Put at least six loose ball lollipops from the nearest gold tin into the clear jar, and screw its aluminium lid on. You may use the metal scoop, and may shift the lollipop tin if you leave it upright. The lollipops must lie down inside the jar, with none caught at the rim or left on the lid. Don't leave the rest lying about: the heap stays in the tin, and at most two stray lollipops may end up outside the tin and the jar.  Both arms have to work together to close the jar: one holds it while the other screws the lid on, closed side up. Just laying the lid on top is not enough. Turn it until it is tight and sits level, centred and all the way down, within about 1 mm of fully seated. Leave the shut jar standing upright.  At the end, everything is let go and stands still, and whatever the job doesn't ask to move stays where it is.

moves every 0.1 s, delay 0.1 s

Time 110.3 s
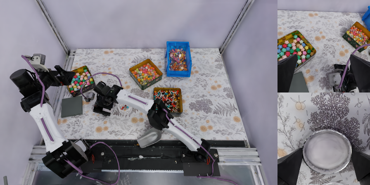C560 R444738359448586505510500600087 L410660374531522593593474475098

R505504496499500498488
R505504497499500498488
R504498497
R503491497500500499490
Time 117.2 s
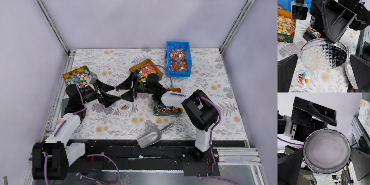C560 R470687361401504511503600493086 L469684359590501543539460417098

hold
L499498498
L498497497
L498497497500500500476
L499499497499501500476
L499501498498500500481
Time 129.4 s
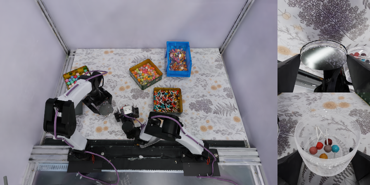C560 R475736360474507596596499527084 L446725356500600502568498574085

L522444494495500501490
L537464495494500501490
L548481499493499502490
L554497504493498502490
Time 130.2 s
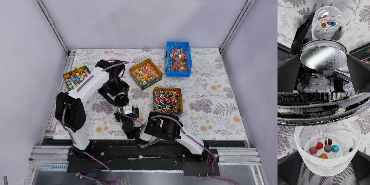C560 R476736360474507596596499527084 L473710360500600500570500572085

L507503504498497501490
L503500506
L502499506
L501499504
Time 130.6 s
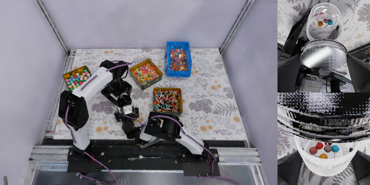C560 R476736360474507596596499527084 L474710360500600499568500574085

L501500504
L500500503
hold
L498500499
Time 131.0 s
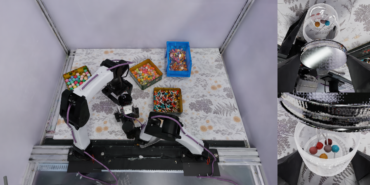C560 R476736360474507596596499527084 L475711361500600500568500574085

L498499499
L498499499
hold
hold
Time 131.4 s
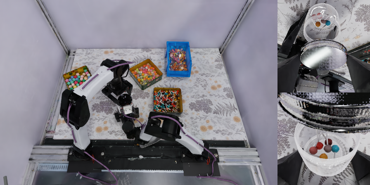C560 R476736360474507596596499527084 L475710361500600499568501574085

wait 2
L498511500
L496523501500500499490
L495531500
L495534501499500498490
L497527506
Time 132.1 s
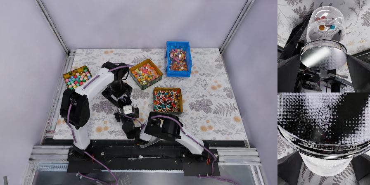C560 R476736360474507596596499527084 L474717359498600496567505574085

L499523508502500497490
L499522506
L499522504
L499518503
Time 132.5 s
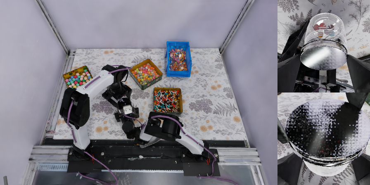C560 R476736360474507596596499527084 L474722360500600497567502574085

L498513502
L497512499
L497512498
L498512498
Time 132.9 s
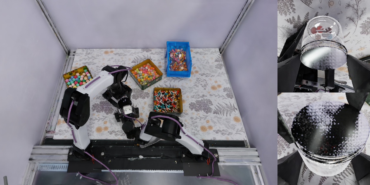C560 R476736360474507596596499527084 L474722361501600499567500574085

L498511498
L500510498
L500504498
L500504498
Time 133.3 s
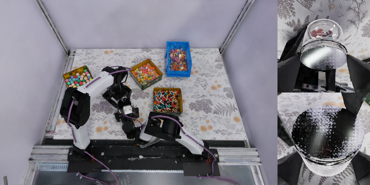C560 R476736360474507596596499527084 L473724361501600499568500573085

L500504498
L500503498
L499503498
L500503498
L500503498
L500503498
L500503498
L499503498
L500508499499506501490
L500513500499513501490
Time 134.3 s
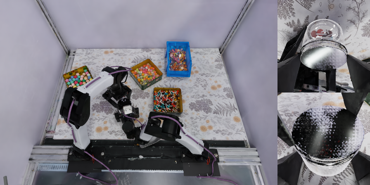C560 R476736360474507596596499527084 L473724361501600499569500572085

L501512501499526501490
L502511501499536501490
L502510502499546502490
L502510502500554502490
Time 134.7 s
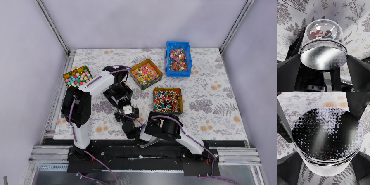C560 R476736360474507596596499527084 L474725362503600498581499559085

L503510501501558503490
L503510500501560503490
L502509500501557503490
L501507499500554504490
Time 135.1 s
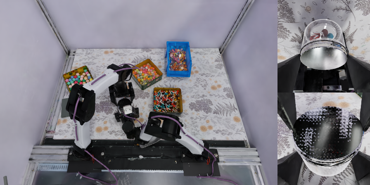C560 R476736360474507596596499527084 L476725363503600498600498509085

L500506498500545504490
L499505498500542504490
L497500499500529503514
L496495499499519503509
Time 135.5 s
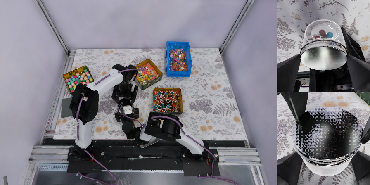C560 R476736360474507596597499526084 L477725362502600498597498475086

L495485496503511501512
L496471495508505498500
L497461497511487495500
L499453501513471494500
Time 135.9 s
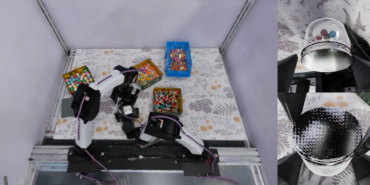C560 R476736360474507596597499526084 L475727360499600495595499469098

L501455506512451493500
L500464506509438494500
L496476505504429495500
L496483506502424495500
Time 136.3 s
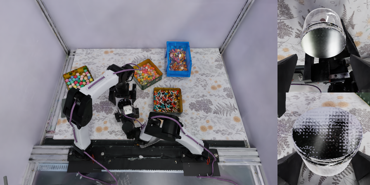C560 R476736360474507596597499526084 L475719359504600502599496515098

L499489507502434497500
L501492508503445498500
L502494510504463499500
L501496510504475499500
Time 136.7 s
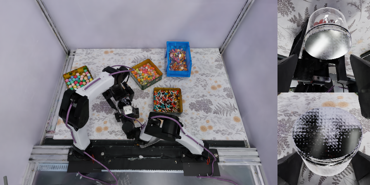C560 R476736360474507596597499526084 L475721358502600499580499560098

L500495510505485500500
L499496509504491500500
L498498508503494501500
L497502507502496501500
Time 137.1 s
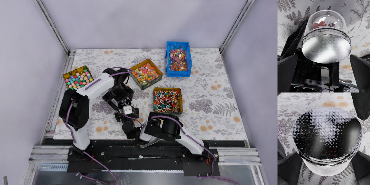C560 R476736360474507596597499526084 L475723358502600499570500571098

L497505506501497502500
L496507506500497502500
L497503506501498502500
L497498506502498501500
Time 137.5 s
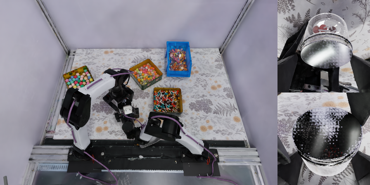C560 R476736360474507596597499526084 L475726358501600497569502572098

L497495505502498501500
L496494505502498502500
L496494505502498502500
L496494505502498502500
L496494504502498501500
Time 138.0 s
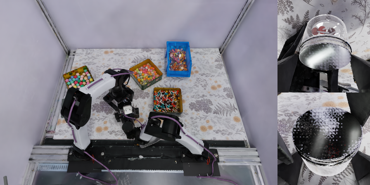C560 R476736360474507596597499526084 L475726359501600497569502572098

L497494505503499501500
L498494505
L499494504
L500495503
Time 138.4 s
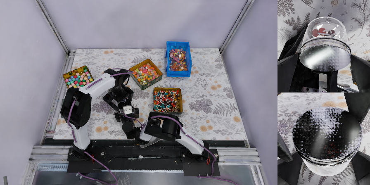C560 R476736360474507596597499526084 L474726359499600498568502573098

L501495502
L502495501
L502495501
L502496500
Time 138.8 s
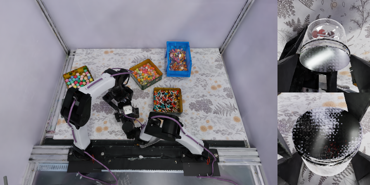C560 R476736360474507596597499526084 L474726360499600499568501573098

L501496500
L501497500
L501498499
hold
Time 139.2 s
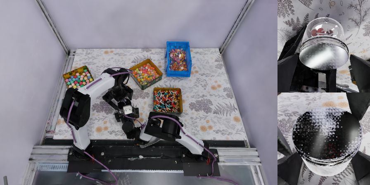C560 R476736360474507596597499526084 L474725360500600500568500573098

hold
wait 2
L500500499499500500481
L500500500499500500481
L500503500499500500485
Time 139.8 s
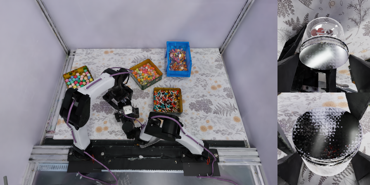C560 R476736360474507596597499526084 L475725360500600500568500573090

L499506500499500500494
L500507500499508500494
L500509500499516500494
L500509499498529501504
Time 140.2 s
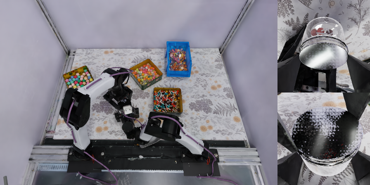C560 R476736360474507596596499526084 L475725360500600501569500572085

L500509499498540501500
L501509499498546501500
L500508499499548502500
L499508500499543502500
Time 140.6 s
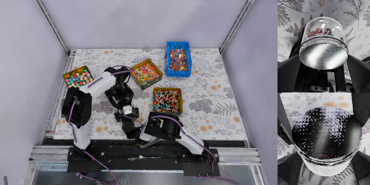C560 R476736360473507596596498527084 L475725361502600500589498545085

L498507499499538503500
L498507499499528503500
L497507499499519503500
L497507499499514502500
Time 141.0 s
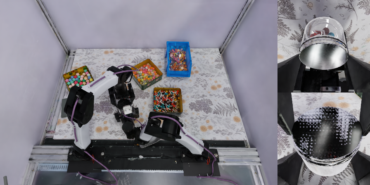C560 R476736360473507596596498527084 L475725361502600500597498523085

L497507499499511502500
L497507499499509503500
L497507499498508503500
L497507499498507503500
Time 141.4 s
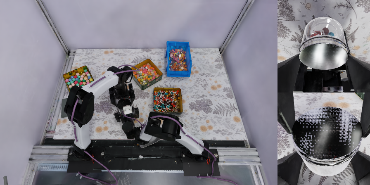C560 R476736360473507596596498527084 L475725361502600501598498519085

L497507499498506502500
L496507498499504502500
L496507498499502502500
L497506498
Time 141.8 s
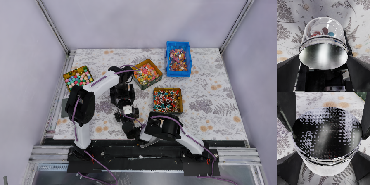C560 R476736360474507596596499527084 L475725361502600500599498513085

L496506498
L496506498
L497507498499504502500
L497508498499510502500
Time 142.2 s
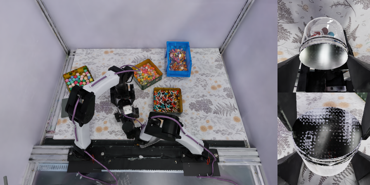C560 R476736360474507596596499527084 L475725361502600500599498512085

L498508498499519502500
L497508498499526503500
L497507498499531503500
L496506498499535503500
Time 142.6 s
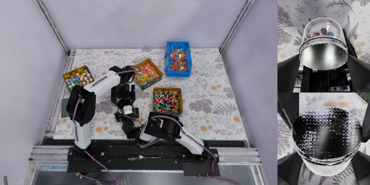C560 R476736360474507596597501526084 L476725361502600500600498498086

L495505497499534503500
L494504497499530503490
L494504497499524504490
L493504497499521504490
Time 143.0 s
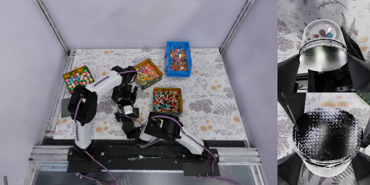C560 R476736360475507597597500525084 L477726361503600500598497481087

L493504498499518504490
L492504498499516504490
L492503498499514504490
L492503498500513504490
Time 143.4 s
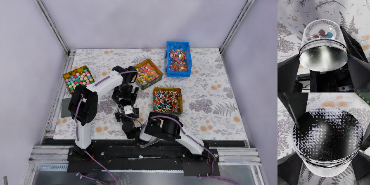C560 R476736360475507597597500525083 L477726361503600500597497476087

L492503498500512504490
L492503498500511504490
L492503497500511504490
L491503497499510504490
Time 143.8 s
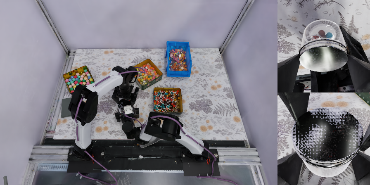C560 R476736360475507597597500525083 L477726361504600500596497474087

L492503498499509504490
L492503498499508504490
L492503498499507504490
L492503498499506504490
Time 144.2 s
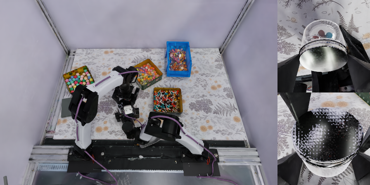C560 R476736360475507597597500525083 L477726361504600500595497470087

L491503498499505504490
L491503497499503504490
L491503497499502504490
L491503496499500504504
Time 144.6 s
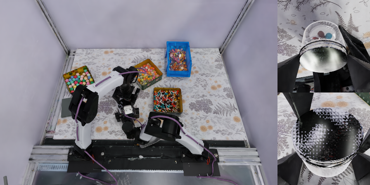C560 R476736360475507597597500525083 L478726362504600501594496465086

L490503496498499504500
L490503496498499505500
L490503496498498505500
L490503496498497505500
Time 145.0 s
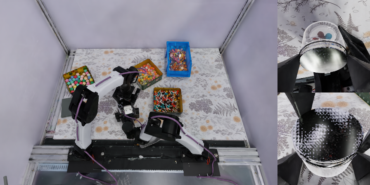C560 R476736360475507597597500525083 L478726362504600501593496463086

L490503496498496505500
L490503495498495505500
L491502495498494505500
L491503495498493505500
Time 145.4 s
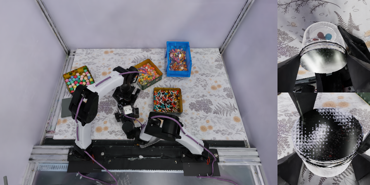C560 R476736360474507596596499526083 L478726362504600501592497460085

L491503495498493505500
L494497496498493505514
L496491497498493505509
L495481497501491502511
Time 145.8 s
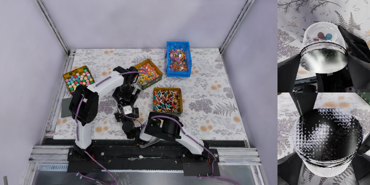C560 R475736360473507596596499527083 L476727361501600500591499458092

R502501501 L500468500505488495500
R502501501 L501460502508471492500
R502501501 L503453501509456490500
R502501501 L503454502509436489500
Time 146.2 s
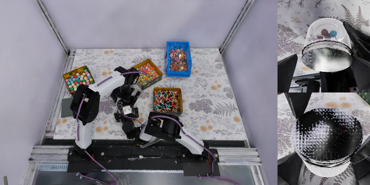C560 R475736360472507596596498528083 L474725360497600500591502458098

R502501501 L504460503508421487500
R502501501 L505472503505412487500
R502500501 L510481503503408486500
L514488503502417487500
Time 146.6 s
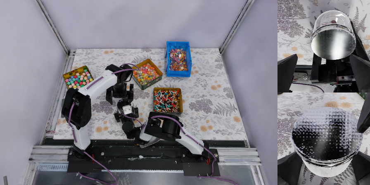C560 R475736360472507596596499528083 L471719359496600504599503513098

R502500501 L515493506502424488500
L515494509503438489500
L516495513504452490500
L517491516505466490500
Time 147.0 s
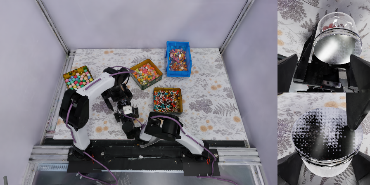C560 R475736360472507596596500528083 L470722356494600499585506552098

L516492516505473490500
L515492515505477490500
L514491513505479491500
L514491513505480491500
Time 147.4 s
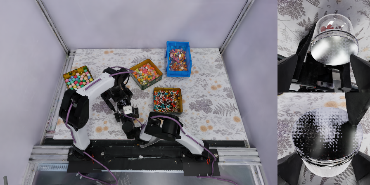C560 R475736360473507596596500528083 L471722357494600499580505560098

L513491513505480491500
L513491513505480491500
L513491513505480491500
L513491513505481491500
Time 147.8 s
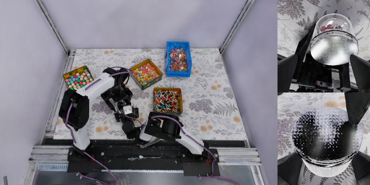C560 R475736360473507596596500527083 L472722357496600500578503563098

L511491511504484493500
L509490506502487494500
L507491502501490496500
L504493500500492498500
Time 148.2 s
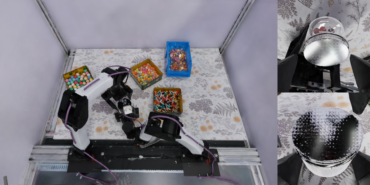C560 R476736360474507596597499526083 L473722360500600503572498569098

L502496500500494499500
L501498500499496500500
hold
hold
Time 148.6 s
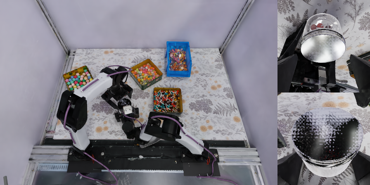C560 R476736360474507596597499526083 L474720360502600504568496573098

hold
hold
hold
hold
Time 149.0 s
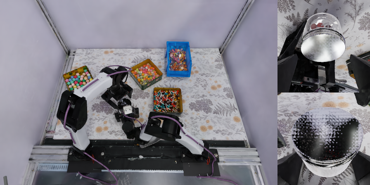C560 R476736360474507596597499526083 L474720360502600504567496574098

hold
L499502499
L500502500
L500502500
L500508499498501501500
L501514499497501502500
L501517499496501502500
L501520498495501503500
